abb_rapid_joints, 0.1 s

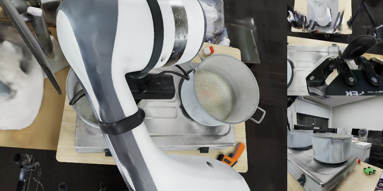R joints -14 3 28 -77 10 53 18, 399 147 470, -49 3 -87, -2 100 4, 33. Camera 306 200 983, 24 -24 -94, -5 -97 23
MoveAbsJ [-13.8,2.9,28.2,-77.5,9.7,53.5,17.7], vmax, fine, tool0;
g_MoveTo 33.3;

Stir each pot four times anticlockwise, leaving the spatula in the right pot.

MoveAbsJ [-14.0,1.8,28.0,-78.2,8.5,53.4,16.9], vmax, fine, tool0;
g_MoveTo 0.0;
